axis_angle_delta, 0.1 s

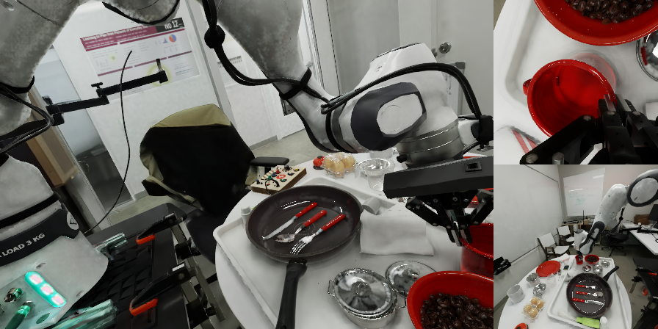R 650 -280 83, 9 -23 -97, -46 85 -25, 6. Camera 241 -483 450, 30 89 -34, 87 -40 -28

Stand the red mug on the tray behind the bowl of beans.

position: 0.7 -0.6 -0.8; rotation: 0.30 -0.92 0.26 1.9; gripper: 0.0
